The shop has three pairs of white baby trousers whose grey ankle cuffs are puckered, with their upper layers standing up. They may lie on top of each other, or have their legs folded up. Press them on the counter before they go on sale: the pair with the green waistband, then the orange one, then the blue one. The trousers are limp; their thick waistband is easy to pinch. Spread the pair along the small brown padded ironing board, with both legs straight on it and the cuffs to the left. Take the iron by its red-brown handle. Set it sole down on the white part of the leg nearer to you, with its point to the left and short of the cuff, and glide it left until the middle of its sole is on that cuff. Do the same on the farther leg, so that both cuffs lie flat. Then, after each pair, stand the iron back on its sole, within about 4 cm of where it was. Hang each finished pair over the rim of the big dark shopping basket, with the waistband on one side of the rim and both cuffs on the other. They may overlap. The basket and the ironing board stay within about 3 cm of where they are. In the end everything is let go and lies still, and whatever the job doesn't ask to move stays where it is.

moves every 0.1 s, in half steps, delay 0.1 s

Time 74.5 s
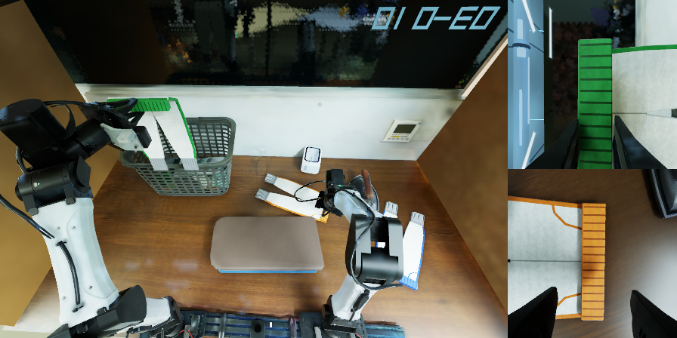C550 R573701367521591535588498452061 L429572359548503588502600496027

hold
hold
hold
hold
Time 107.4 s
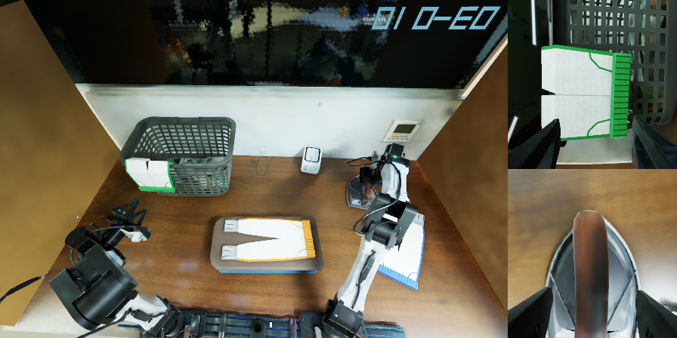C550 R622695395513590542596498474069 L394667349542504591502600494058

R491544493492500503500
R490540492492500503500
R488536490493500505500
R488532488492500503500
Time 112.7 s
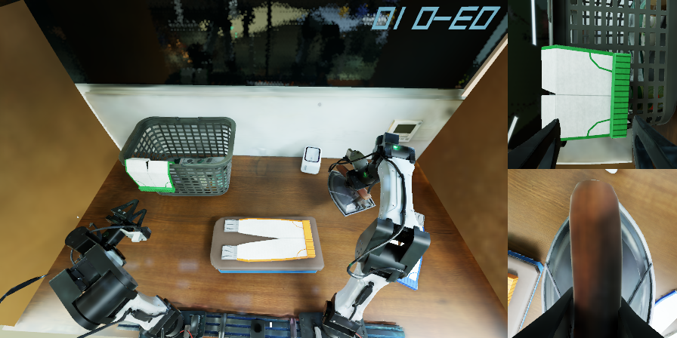C550 R579662366488593536595499533029 L394667349542504591502600494058

R421504457505456505490
R421502457507456505490
R420502459505456507490
R418508457503456508490
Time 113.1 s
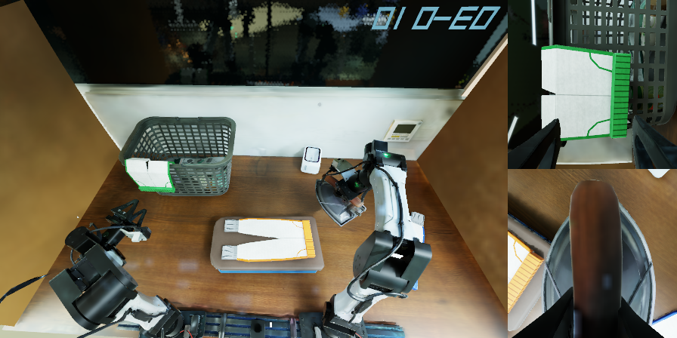C550 R566663356480592533583498555029 L394667349542504591502600494058

R418512457501456508490
R417516454499456508490
R417516454500456510490
R417516452498456511490
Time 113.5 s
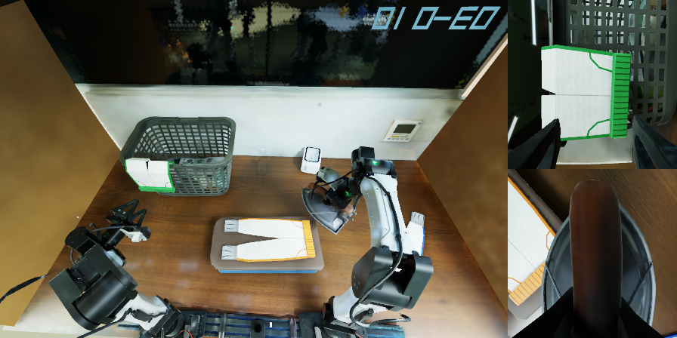C550 R553664348474592529568497573029 L394667349542504591502600494058

R417518452496456511490
R414518450496456511490
R414520450494456511490
R416522450494458511490
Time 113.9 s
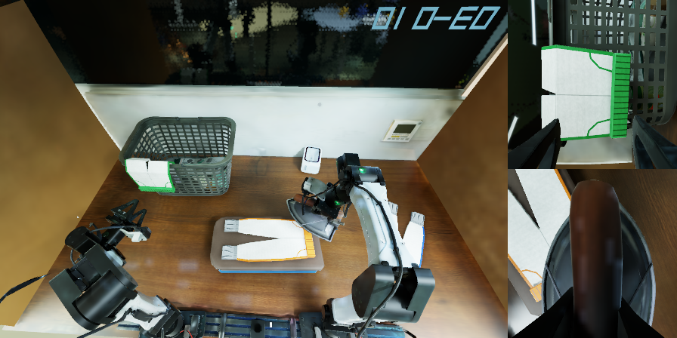C550 R543664341469592523552496585029 L394667349542504591502600494058

R416522450492458512490
R416524450492458512490
R416524450490460510490
R416524448488460510490
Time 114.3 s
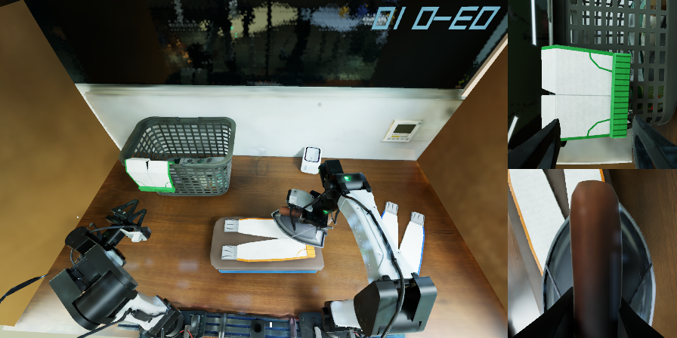C550 R531666332465592516530495595028 L394667349542504591502600494058

R416526448488462510490
R422532451488470510490
R431538455488478510490
R446534467487488508490
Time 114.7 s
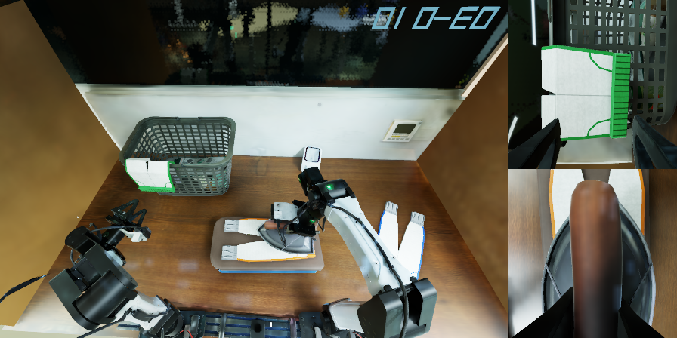C550 R517668323462592508507494600028 L394667349542504591502600494058

R457534473485496507490
R463534476485502507490
R466534480485504507490
R470534481483506505490
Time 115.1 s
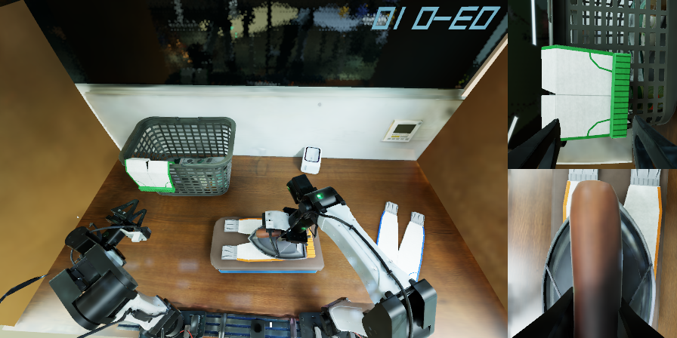C550 R512671320460591507503493600028 L394667349542504591502600494058

R475530484482506503490
R480528487484506503490
R480526489487506504490
R480526489487506504490
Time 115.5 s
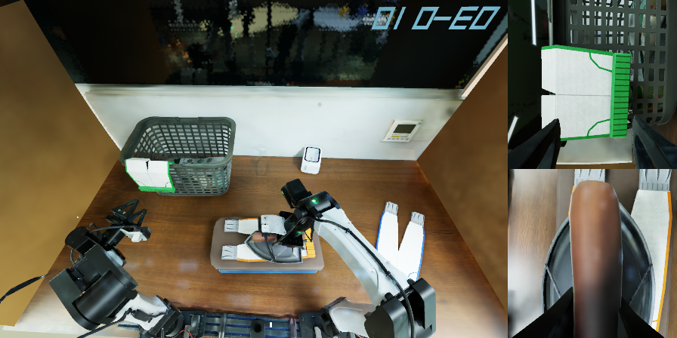C550 R510673318460592506503495600028 L394667349542504591502600494058

R480526487487506504490
R482526487486504502490
R486522490486504502490
R491520493486504502490
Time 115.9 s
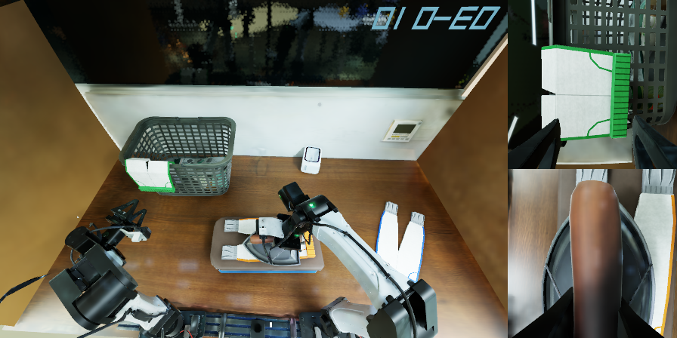C550 R508674317460591507504495600028 L394667349542504591502600494058

R491518497486504502490
R491518497486504502490
R491518497487504504490
R491518497489504504490
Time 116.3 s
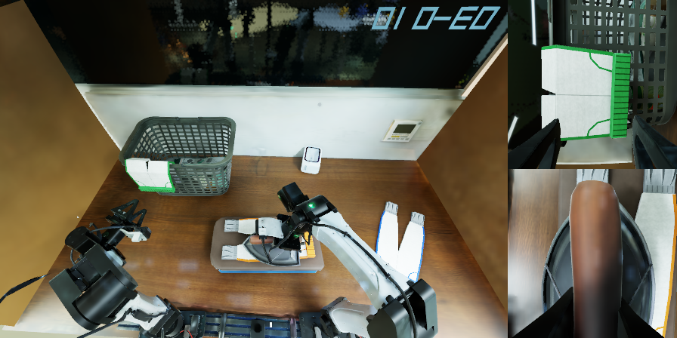C550 R508674317460592506505495600028 L394667349542504591502600494058

R491516497488502502490
R493514497490502502490
R496510499492500501490
R498504500
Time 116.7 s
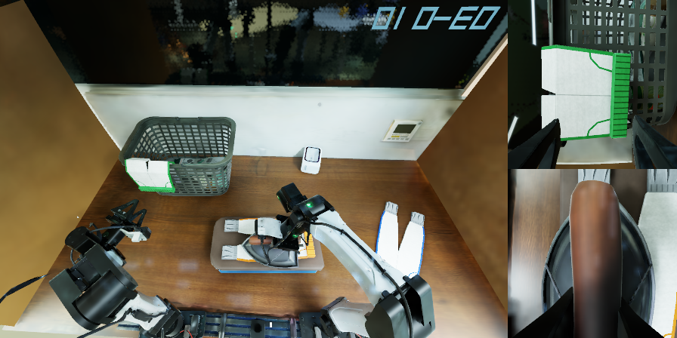C550 R507676316459591503506499600028 L394667349542504591502600494058

hold
hold
hold
hold
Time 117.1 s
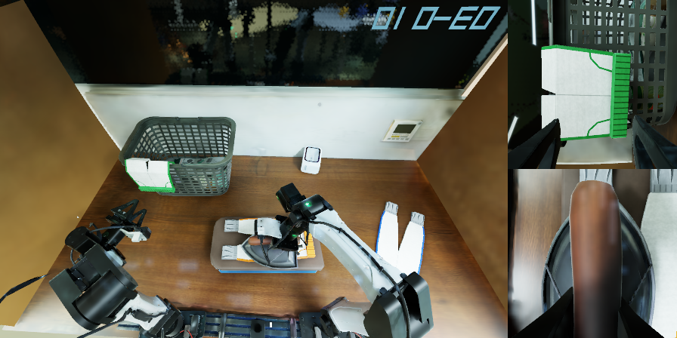C550 R507677316459591502506501600028 L394667349542504591502600494058

R500506500
R500516500
R502532500
R504548499
R506548497
R505540495497498496490
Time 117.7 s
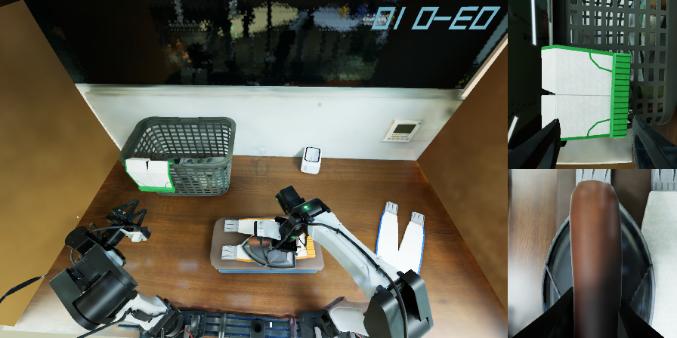C550 R505681317457590503505499600029 L394667349542504591502600494058

R501534496497498494490
R497532494497498492490
R489532496496498490490
R483530495496500490490
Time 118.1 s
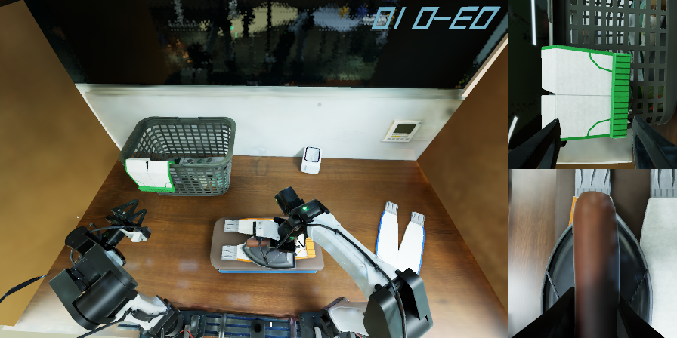C550 R504681317455589503505499600029 L394667349542504591502600494058

R477526496496500490490
R469526497496500490490
R471526497496500490490
R473526499496500490490
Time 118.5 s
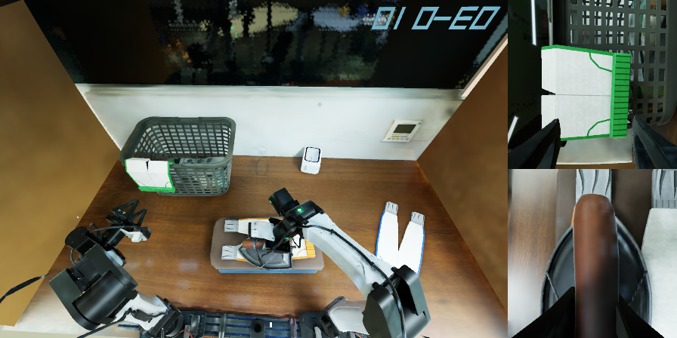C550 R500681317455589503505499600029 L394667349542504591502600494058

R478524500496500489490
R478524500496500489490
R476524500498500488490
R478524500498502488490
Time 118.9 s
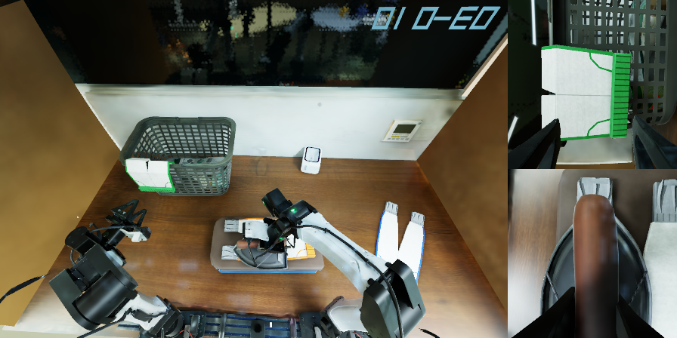C550 R496681317455589503504499600029 L394667349542504591502600494058

R474522500498502488490
R468522502498502490490
R460522501498502490490
R454520502498502490490
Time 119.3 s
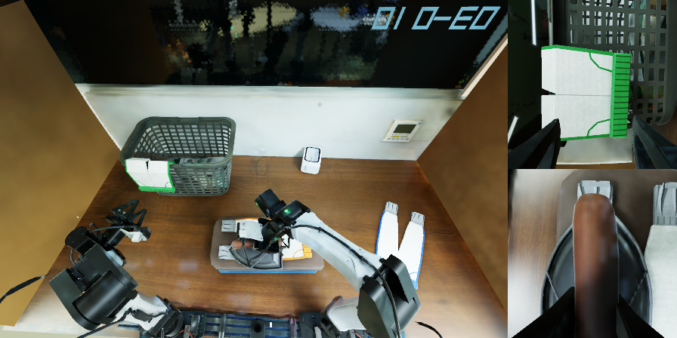C550 R492681317455589503505499600029 L394667349542504591502600494058

R450520503498502490490
R450520503498502490490
R452518502498502490490
R454518502500502490490
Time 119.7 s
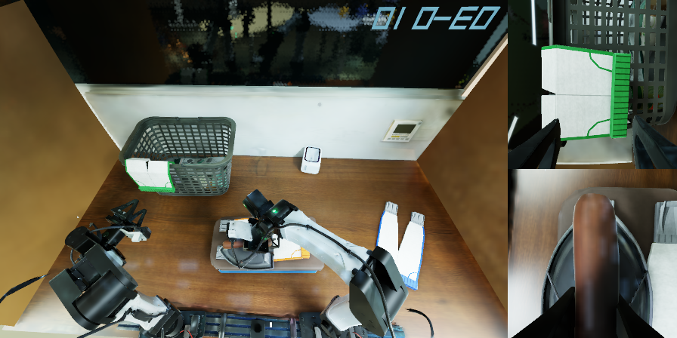C550 R483681317455590502504500600029 L394667349542504591502600494058

R454518504501504492490
R452518504501504492490
R452516504502504489490
R450516505502504489490
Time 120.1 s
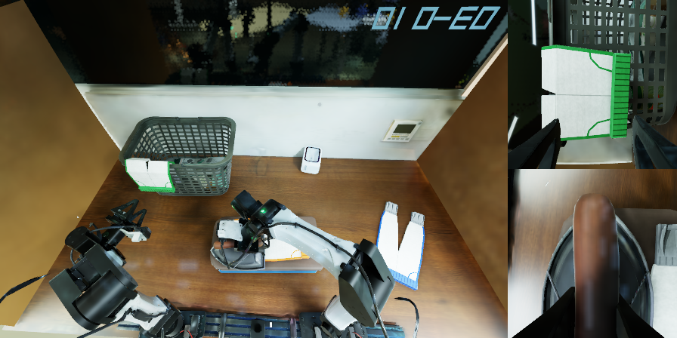C550 R476681317455590501504501600029 L394667349542504591502600494058

R454516506503504491490
R458514505503504491490
R467510508505504491490
R473504507505504491490
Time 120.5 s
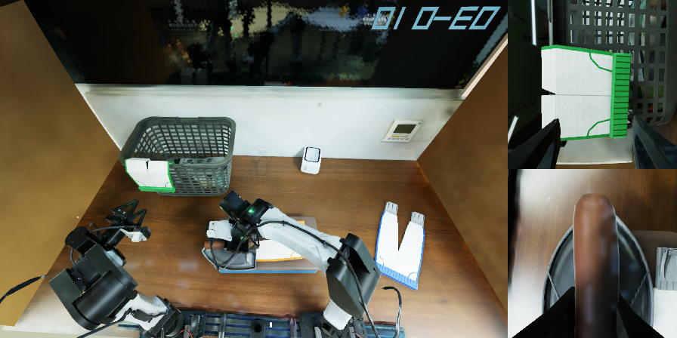C550 R468681317455590500503502600029 L394667349542504591502600494058

R492472512505504491490
R507442515507504491490
R520408523509504494490
R523378537514504502490
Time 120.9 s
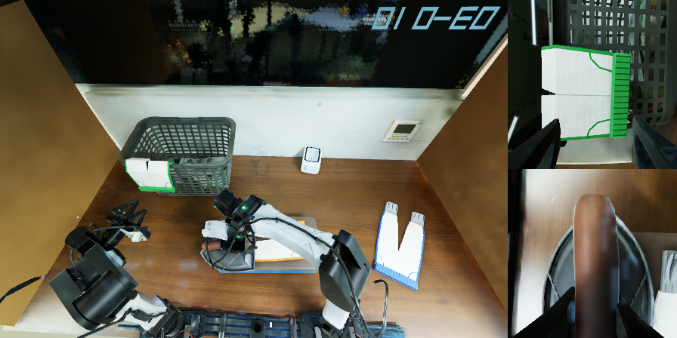C550 R468680315462592495503507600029 L394667349542504591502600494058

R528390558520502509490
R540418576522502512490
R562456577522502508490
R578474566518500501490
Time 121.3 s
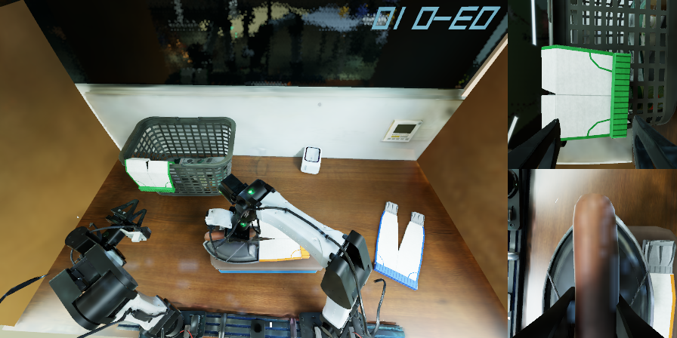C550 R473669321460592495505507600029 L394667349542504591502600494058

R581478557516498501490
R579482547514496502490
R578484541511494502490
R579488537511492502490
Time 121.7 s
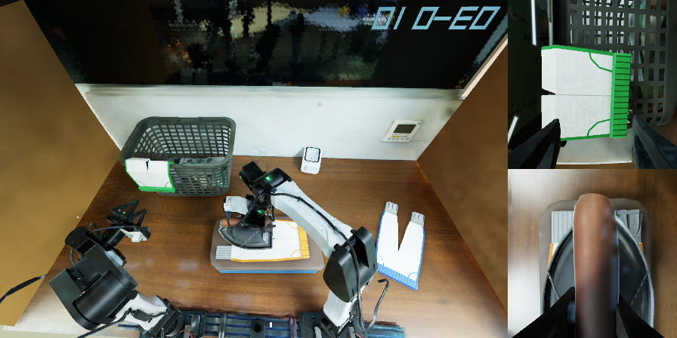C550 R485670332460592499508504600029 L394667349542504591502600494058

R579494535509492503490
R573498534509492503490
R554498519508492501490
R540510509504492499490
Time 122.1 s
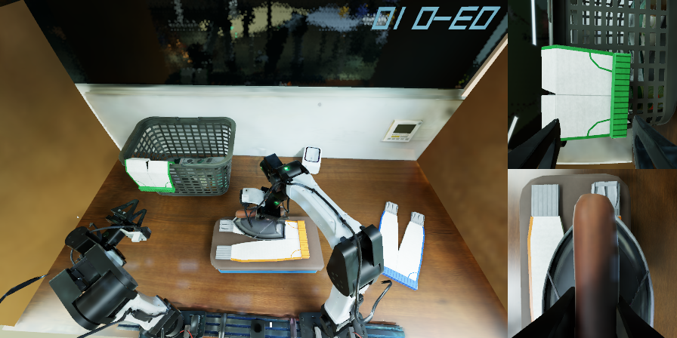C550 R497670339459591501508502600029 L394667349542504591502600494058

R531518503502494500490
R529522501
R527522503
R527516505
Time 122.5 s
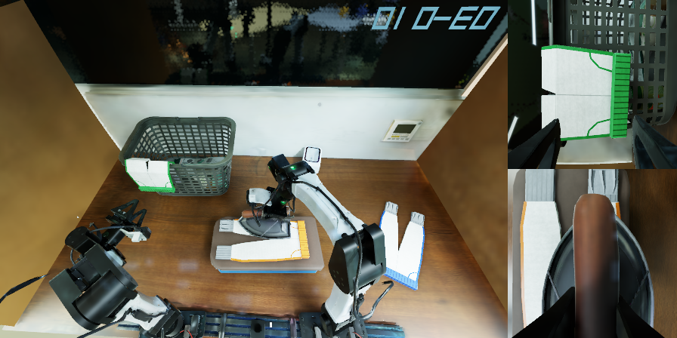C550 R501673340458591500505502600029 L394667349542504591502600494058

R523512504
R521510502
R518512501
R518514501
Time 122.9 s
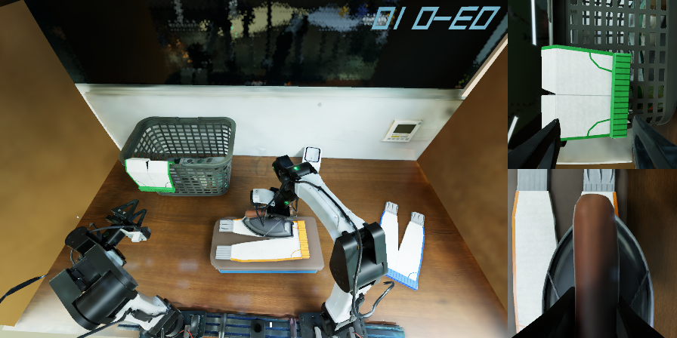C550 R504675342458591501505501600029 L394667349542504591502600494058

R518514501
R514508500
R512504498
R508500497
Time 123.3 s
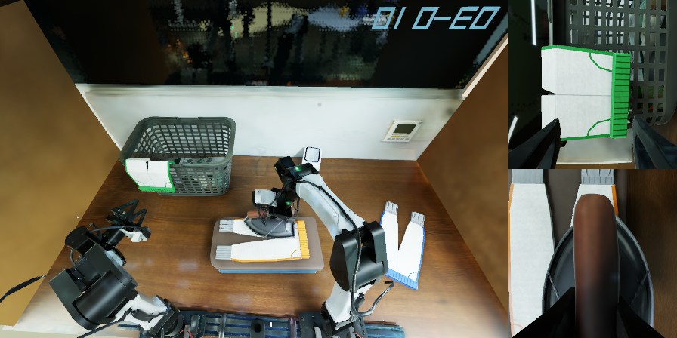C550 R505677342458591501505501600029 L394667349542504591502600494058

R508500497
R508500497
R508500497
R508500497
R506498497
